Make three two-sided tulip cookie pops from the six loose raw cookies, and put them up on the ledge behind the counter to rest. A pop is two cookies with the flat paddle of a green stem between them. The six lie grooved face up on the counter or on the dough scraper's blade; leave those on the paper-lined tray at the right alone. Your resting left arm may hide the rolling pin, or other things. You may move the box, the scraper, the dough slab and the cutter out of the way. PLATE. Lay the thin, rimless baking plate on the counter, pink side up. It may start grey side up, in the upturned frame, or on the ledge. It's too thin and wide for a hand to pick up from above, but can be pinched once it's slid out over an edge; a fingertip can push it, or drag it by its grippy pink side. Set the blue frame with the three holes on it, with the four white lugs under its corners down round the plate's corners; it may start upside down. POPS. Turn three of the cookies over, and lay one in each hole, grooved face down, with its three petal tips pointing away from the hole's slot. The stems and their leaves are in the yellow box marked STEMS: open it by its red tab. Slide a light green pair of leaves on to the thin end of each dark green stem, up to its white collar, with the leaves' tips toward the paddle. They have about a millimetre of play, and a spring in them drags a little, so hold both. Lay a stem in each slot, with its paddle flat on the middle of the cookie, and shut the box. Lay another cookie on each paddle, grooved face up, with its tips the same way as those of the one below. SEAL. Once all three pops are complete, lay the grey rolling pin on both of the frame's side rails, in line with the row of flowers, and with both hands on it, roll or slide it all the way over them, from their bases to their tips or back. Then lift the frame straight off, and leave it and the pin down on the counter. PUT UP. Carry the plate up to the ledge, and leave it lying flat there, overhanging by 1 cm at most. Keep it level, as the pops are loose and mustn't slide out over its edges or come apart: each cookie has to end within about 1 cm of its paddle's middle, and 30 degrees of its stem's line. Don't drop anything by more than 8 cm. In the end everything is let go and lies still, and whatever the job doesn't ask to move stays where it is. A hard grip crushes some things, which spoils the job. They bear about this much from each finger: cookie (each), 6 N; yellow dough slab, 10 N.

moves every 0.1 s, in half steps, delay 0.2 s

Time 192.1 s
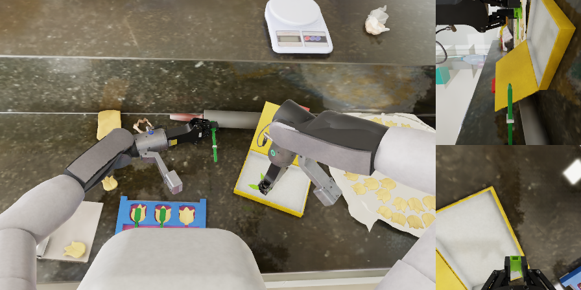C555 R550694353498600500428498431014e601593304 L522688397593500536500600500002e427662308

R449486507503546494490e425454510
R453488509503540494490
R453490505502538496490
R453488507502536496490e459490510
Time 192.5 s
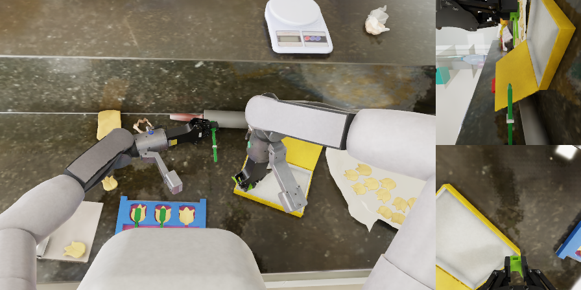C555 R538691353498600499409498459014e587584306 L522688397593500536500600500002e427662308

R453488505502536498490e476504514
R445494506500532502490
R449496509500524500490
R467498509500512498490e496524520
